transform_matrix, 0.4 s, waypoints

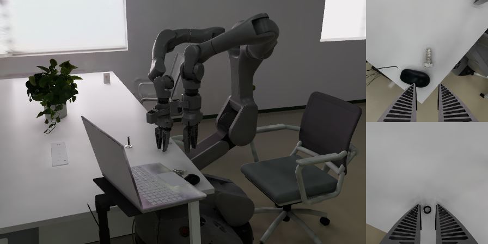R 446 26 26, 5 3 -100, 43 -90 0, 31. L 414 343 152, 0 0 -100, -77 -64 0, 46. Camera 964 1745 817, -32 -88 -34, -94 34 0
right matrix: 0.904 0.426 0.046 0.446 0.425 -0.905 0.027 0.026 0.053 -0.005 -0.999 0.026; gripper: 0.031
left matrix: 0.642 -0.767 0.000 0.414 -0.767 -0.642 -0.005 0.343 0.003 0.003 -1.000 0.152; gripper: 0.046

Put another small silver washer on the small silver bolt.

right matrix: 0.904 0.426 0.045 0.445 0.425 -0.905 0.028 0.026 0.053 -0.006 -0.999 0.019; gripper: 0.032
left matrix: 0.643 -0.766 0.004 0.414 -0.766 -0.643 -0.006 0.343 0.007 0.001 -1.000 0.152; gripper: 0.047
